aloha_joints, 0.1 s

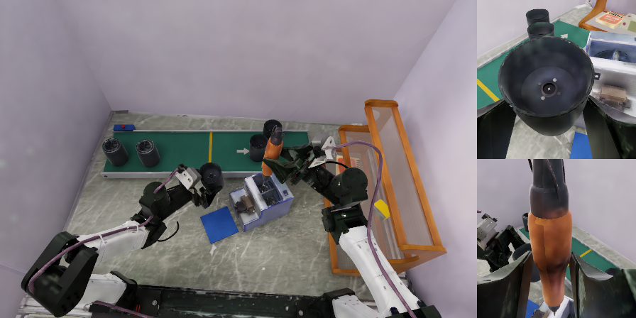R joints 16 65 49 32 -40 12, 323 -98 367, 54 82 21, 84 -54 -4, 38. L joints -27 78 27 50 18 4, 337 76 185, 70 -71 0, -71 -70 -3, 69. Camera -101 -22 985, 54 2 -84, 6 -100 2
[-0.471, 1.362, 0.470, 0.880, 0.315, 0.068, 0.77, 0.279, 1.140, 0.861, 0.552, -0.694, 0.205, 0.42]

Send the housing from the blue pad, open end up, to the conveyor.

[-0.340, 1.512, 0.630, 0.679, 0.566, 0.132, 0.62, 0.281, 1.177, 0.857, 0.649, -0.709, 0.219, 0.23]
